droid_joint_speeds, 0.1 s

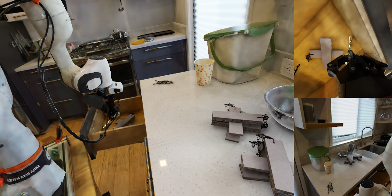R joints 6 14 26 -156 9 170 -5, 322 237 -123, -6 12 -99, -46 88 13, 7. Camera 241 -516 369, 33 80 -49, 87 -46 -17

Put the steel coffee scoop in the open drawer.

[0.01, 0.00, 0.00, 0.00, 0.01, 0.00, -0.01, 1.00]
